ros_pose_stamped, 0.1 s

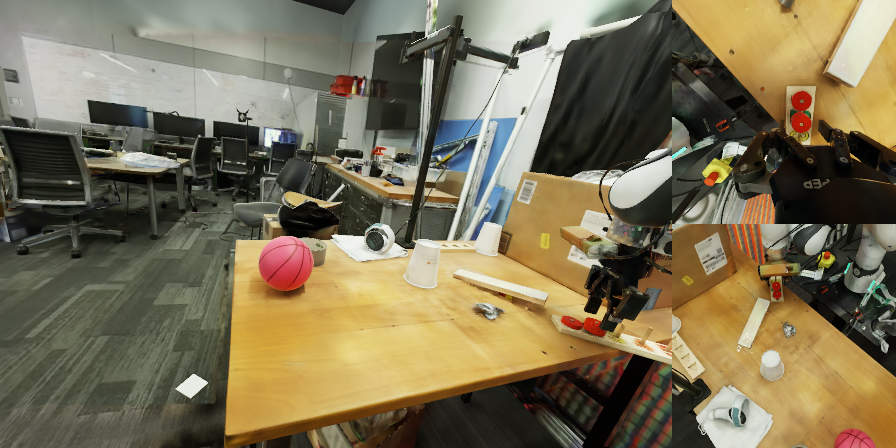R 395 -174 45, 1 1 -100, 80 -60 0, 58. Camera 91 535 330, 91 -30 -29, -28 -95 13
pose: {position: {x: 0.3949, y: -0.1744, z: 0.0447}, orientation: {x: -0.894, y: -0.448, z: -0.005, w: 0.004}}
gripper: {position: 0.0579}

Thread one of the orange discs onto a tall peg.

pose: {position: {x: 0.3946, y: -0.1765, z: 0.0376}, orientation: {x: -0.894, y: -0.448, z: -0.004, w: 0.001}}
gripper: {position: 0.0583}
